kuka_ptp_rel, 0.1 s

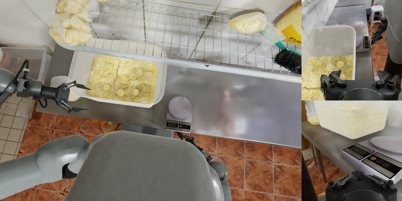R joints 43 -68 -123 117 17 25 -52, 138 -197 9, 56 72 -41, 79 -62 -1, 0. L joints 33 49 15 -123 -77 -26 70, 215 264 329, 7 -77 -63, -100 -4 -6, 89. Camera 124 -33 963, 20 3 -98, 15 -99 0

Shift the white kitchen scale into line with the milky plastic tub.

R: PTP_REL {A1 1.47, A2 0.74, A3 -0.34, A4 0.20, A5 0.03, A6 -1.72, A7 0.37}
L: PTP_REL {A1 -0.72, A2 1.10, A3 1.93, A4 0.97, A5 -1.08, A6 0.26, A7 0.55}
L: GRIP(89.3)
